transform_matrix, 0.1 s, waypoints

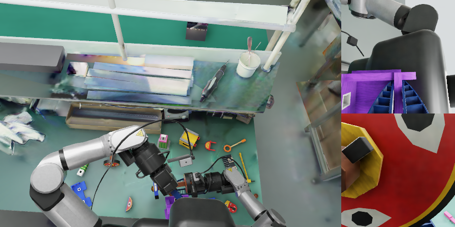R 243 35 202, -20 98 1, 96 20 -20, 20. L 139 -5 543, -67 -66 -33, -37 -8 92, 12. Camera 57 56 1356, 45 1 -89, 6 -100 2
right matrix: 0.198 0.959 -0.202 0.243 0.035 0.199 0.979 0.035 0.980 -0.201 0.006 0.202; gripper: 0.020
left matrix: 0.639 -0.374 -0.672 0.139 -0.744 -0.082 -0.663 -0.005 0.193 0.924 -0.331 0.543; gripper: 0.012

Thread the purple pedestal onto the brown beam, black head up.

right matrix: 0.200 0.959 -0.203 0.244 0.029 0.201 0.979 0.035 0.979 -0.202 0.012 0.202; gripper: 0.006
left matrix: 0.673 -0.358 -0.647 0.139 -0.711 -0.073 -0.700 0.001 0.203 0.931 -0.304 0.528; gripper: 0.000
